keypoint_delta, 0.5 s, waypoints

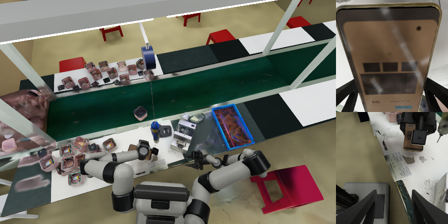R 131 1111 322, -86 50 6, 6 -1 100, 45. L -174 1250 425, -27 96 1, -19 -4 -98, 80. Camera 1304, 1 86 51, 100 -2 0

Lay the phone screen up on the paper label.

R500500500500500496500500505 L583515449540510509538506485
